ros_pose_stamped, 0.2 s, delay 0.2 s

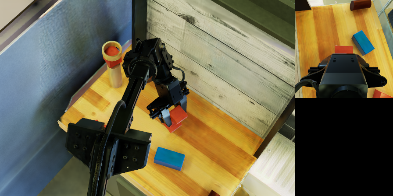R 377 111 69, -18 -51 -84, -98 18 9, 30. Camera 75 -68 843, 35 28 -89, 64 -77 0
pose: {position: {x: 0.3775, y: 0.1109, z: 0.0690}, orientation: {x: 0.622, y: -0.730, z: 0.144, w: 0.243}}
gripper: {position: 0.0297}

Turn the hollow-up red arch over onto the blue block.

pose: {position: {x: 0.3544, y: 0.0839, z: 0.0953}, orientation: {x: 0.724, y: -0.680, z: -0.099, w: 0.062}}
gripper: {position: 0.0000}
